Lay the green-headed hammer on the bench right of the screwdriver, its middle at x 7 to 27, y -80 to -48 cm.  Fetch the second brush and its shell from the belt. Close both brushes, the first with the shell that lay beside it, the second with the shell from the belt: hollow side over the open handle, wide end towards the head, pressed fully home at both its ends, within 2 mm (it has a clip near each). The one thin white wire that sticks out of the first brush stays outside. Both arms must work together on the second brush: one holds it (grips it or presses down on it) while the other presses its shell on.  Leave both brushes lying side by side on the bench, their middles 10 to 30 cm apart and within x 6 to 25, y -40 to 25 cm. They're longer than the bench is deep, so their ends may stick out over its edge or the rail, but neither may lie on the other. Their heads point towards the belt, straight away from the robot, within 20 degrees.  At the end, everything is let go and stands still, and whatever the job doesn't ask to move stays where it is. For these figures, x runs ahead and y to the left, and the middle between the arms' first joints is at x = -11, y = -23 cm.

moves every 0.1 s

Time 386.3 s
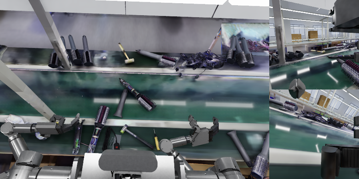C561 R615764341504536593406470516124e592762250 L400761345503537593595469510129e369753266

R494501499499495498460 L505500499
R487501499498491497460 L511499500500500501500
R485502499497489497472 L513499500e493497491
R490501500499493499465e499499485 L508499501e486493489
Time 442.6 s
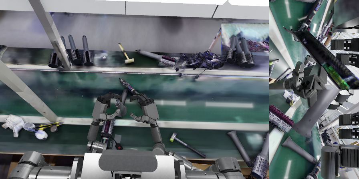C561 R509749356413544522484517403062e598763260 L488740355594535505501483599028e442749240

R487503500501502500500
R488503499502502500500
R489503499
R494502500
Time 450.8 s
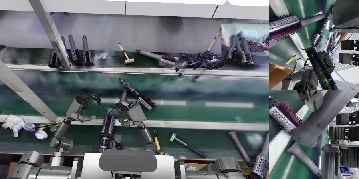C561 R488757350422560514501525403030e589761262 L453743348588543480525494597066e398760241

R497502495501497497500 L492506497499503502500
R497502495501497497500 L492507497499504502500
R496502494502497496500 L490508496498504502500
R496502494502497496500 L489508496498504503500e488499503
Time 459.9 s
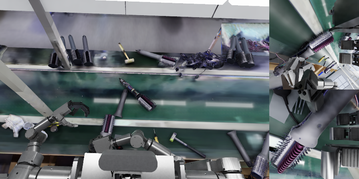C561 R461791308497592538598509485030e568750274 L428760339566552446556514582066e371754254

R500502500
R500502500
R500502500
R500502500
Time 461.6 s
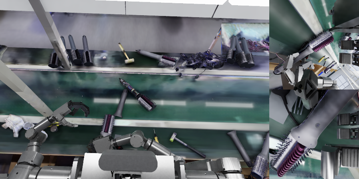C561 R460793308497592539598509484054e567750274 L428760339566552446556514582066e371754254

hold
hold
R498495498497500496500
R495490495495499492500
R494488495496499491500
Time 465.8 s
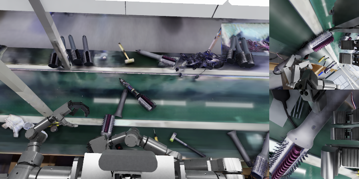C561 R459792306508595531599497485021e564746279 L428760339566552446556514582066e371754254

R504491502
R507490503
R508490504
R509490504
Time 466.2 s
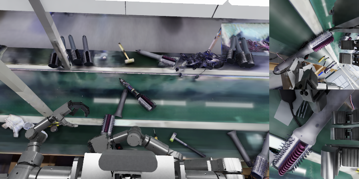C561 R462788307508595531599497485021e565747279 L428760339566552446556514582066e371754254

R509489503
R508490503
R505494503
R502498501
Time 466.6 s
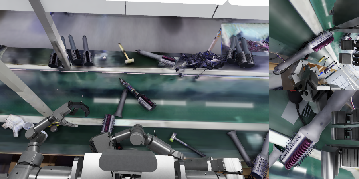C561 R465784308508595531599497485021e567747280 L428760339566552446556514582066e371754254

hold
hold
hold
R504496503500500500540 L501501501500500500515
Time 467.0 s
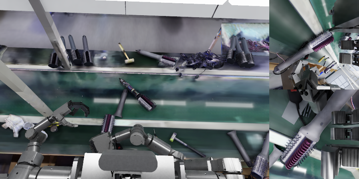C561 R465784308508595531599497485032e567748280 L428760339566552446556514582070e371754254

R508493505500500501540 L503501501500500501515
R510492506500500501540 L504501502500500502507
R510492506500500501540 L504501502
R510492506501500501540 L503501503
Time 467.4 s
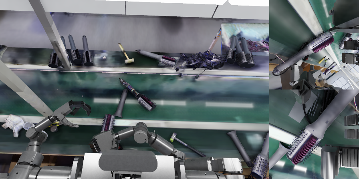C561 R469781311506595532599498485097e569749281 L430761340565554446556515582080e371754255

R510492506501501501532 L503501503500499501500
R510492506500501501517 L503502502501499502500
R508494505500500501506 L503501502
R507495507501502504500 L505502503500500502500
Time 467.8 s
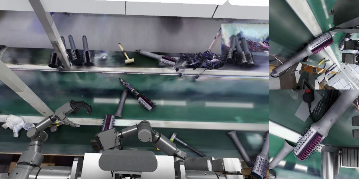C561 R473777314505595532599501484120e572750281 L431761341564555447555516582080e372754255

R507495510502504507500 L506502504
R507497511502504508500 L506502505501500502500
R507497510502503508500 L506502505501500503500
R506498510502504510500 L508503505501500503500
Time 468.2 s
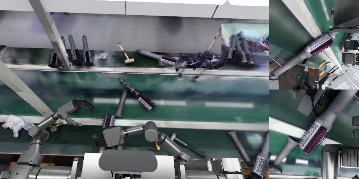C561 R476776318495593536597514479121e578754277 L434762343562558447554517582080e373754257

R505499512503506512500 L509504506501500503500
R504501511502505510500 L508503506500499503500
R504501511501505511500 L509503506501499504500
R504500512502506512500e507506484 L509504506501500504500
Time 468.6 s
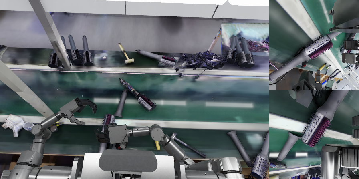C561 R478776324482589542591531472121e583757272 L438764346559562449553519583080e374755258

R504501509502505510500e505505486 L508503506501500503500
R503500509500505510500 L508502507501500503500
R504500512499506512500 L509502508501500504500
R504501510498505511500 L508502507501499504500
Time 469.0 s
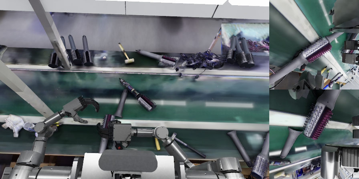C561 R480775329472584546582546466121e584759267 L441765348556566450551520583080e374755261

R504500510496505510500 L507503507501499503500
R504499512495506511500 L508503508501500503500
R504499510495506510500 L507502507501500503500
R504499510493506510500 L507502508501499504500
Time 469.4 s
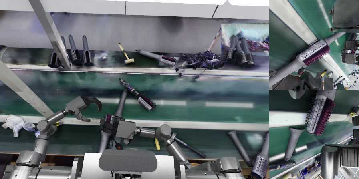C561 R482775334463582544571555456121e583759264 L445766351553569451550521584080e375755264

R505498511492505511500 L508502509501499505500
R504498509493504509500 L507502508501500504500
R504499509491505508500 L507502508501500503500
R506498511489506509500e500499502 L508502510501500504500
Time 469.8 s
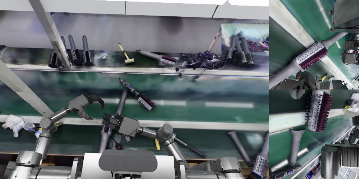C561 R484774338454581537558559444121e580757264 L448767355549573452548523584080e376755267

R504498509492504507500e502500504 L506501508501500504500
R504499508491503507500 L505501508501499503500
R505498510488504509500 L507501510501499504500
R504498508491504506500 L506501508501500503500
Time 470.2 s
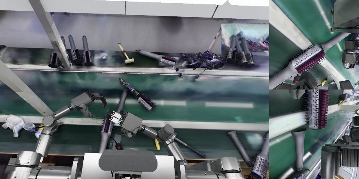C561 R486775342448580528548555432122e580757264 L451768359545576454546524585080e377754271

R504498507491503506500 L506501508501500504500
R505498509488504507500e502500502 L508502510501499505500
R504498507491503505500e504501501 L506502508501499503500
R505499507490503506500 L507502507501500503500
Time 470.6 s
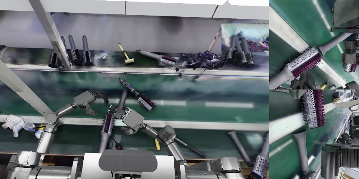C561 R488773345441578519540549423122e579757264 L454769362541579455544526586080e378754274

R506499509487503507500 L509502509501500504500
R504499507490503505500 L507501507501500503500
R505499507490504504500 L507502506501500503500
R507498509487504505500e504502496 L510504508501499504500
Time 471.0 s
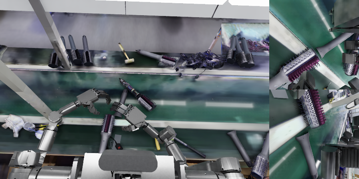C561 R490773348435576508532537413122e579757262 L457770365537582456543527586080e380753278

R506499507491503504500e506503499 L508502507501499504500
R507501508491504503500 L507502505501500503500
R508500510488506503500 L508503506501500503500
R508499509490505503500 L508503506501500503500
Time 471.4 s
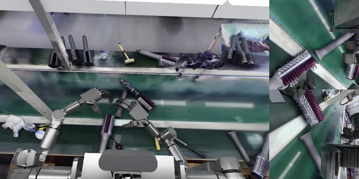C561 R494773352431573501524525406122e580758260 L461771367533584457541528587080e382753280

R508500508491505502500 L508503505501500503500
R509500510490506501500 L509503505501500503500
R510501510490506500500 L508503505501499503500
R507500506494504500500 L505502504
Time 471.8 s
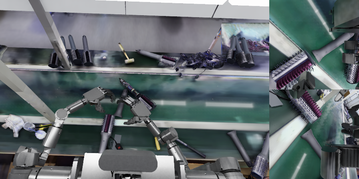C561 R497772356429571497516512402122e581758258 L464772369530586459539528587080e384753283

R508500506495505499500 L505502503500500502500
R509501508493506499500 L507503503500500503500
R510501509492506499500e511504501 L507503504
R509501508493505499500e512504503 L506502504501500502500
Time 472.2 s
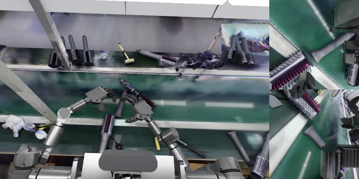C561 R501773359430571496508502400122e584760257 L467773371527587459538529588080e386752285

R510502508493505498500 L507502504501500502500
R510501509494506496500 L507503503501500502500
R511501509494506496500 L507503503501500502500
R511501508494506496500 L507503504500500503500
